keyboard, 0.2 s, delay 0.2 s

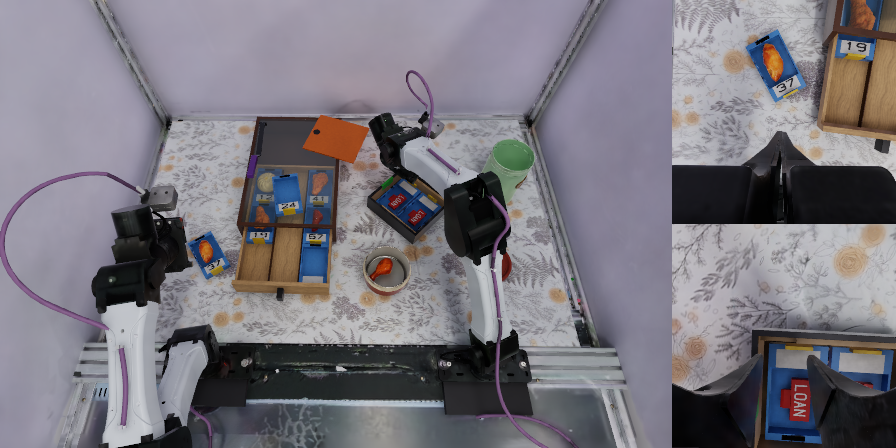R 181 878 664, 46 71 53, 73 3 -68, 41. L -333 749 364, -6 71 70, 100 0 9, 0. Camera 966, -2 87 49, 100 2 0

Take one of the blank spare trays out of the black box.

R> d1 x1
